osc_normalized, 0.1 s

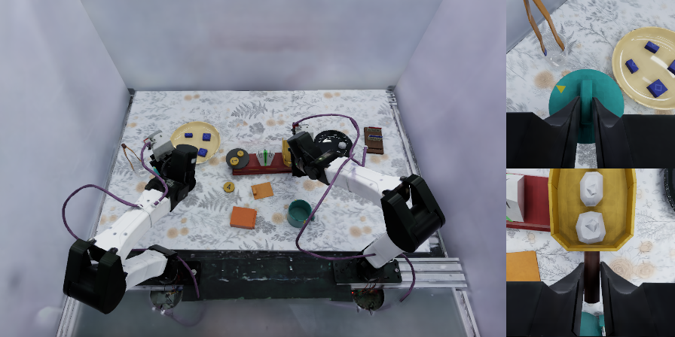R 330 -114 94, 64 9 -76, 13 -99 -1, 16. L 304 314 171, 73 57 -39, 62 -79 0, 12. Camera -174 26 968, 50 1 -87, -1 -100 -2

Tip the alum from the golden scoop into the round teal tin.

[-0.002, -0.002, 0.017, -0.001, -0.004, 0.000, 1.00, 0.000, 0.000, 0.000, 0.000, 0.000, 0.000, 1.00]
